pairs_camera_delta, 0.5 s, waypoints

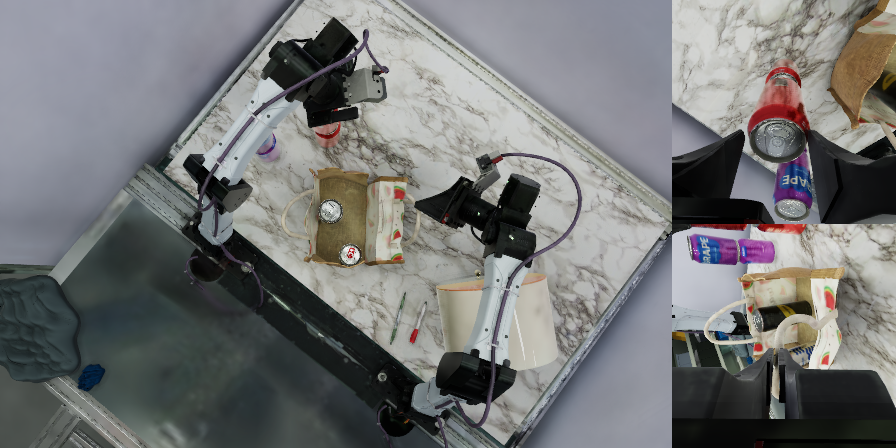R 186 -45 1001, -70 -47 54, 55 14 82, 8. L -22 -246 979, 34 1 94, 11 99 -5, 65. Camera 1204, 0 -8 -100

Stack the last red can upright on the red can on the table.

R: position x=+0 y=+0 z=+0 rotation rx=-0.1 ry=+0.0 rz=+0.0 grip=-8 | L: position x=+6 y=-3 z=+19 rotation rx=-2.1 ry=-1.9 rz=+0.7 grip=-15
